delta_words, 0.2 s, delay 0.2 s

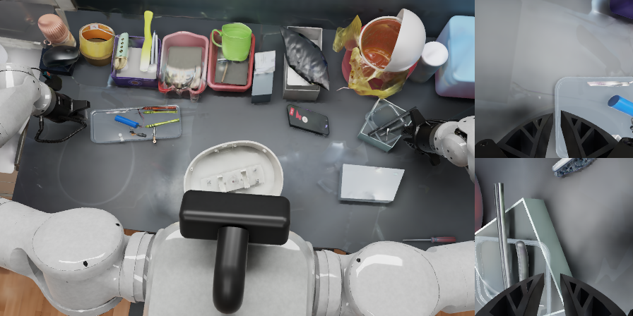R 439 1101 355, -17 92 34, 45 38 -81, 15. L -419 1116 418, 23 97 13, 97 -24 9, 17. Camera 1165, 0 96 26, 100 0 0

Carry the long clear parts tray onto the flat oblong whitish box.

R left 57 up 39 away 3 tipaway 1 ccw 6 tipleft 1 open 1 L right 0 tipaway 0 open 1
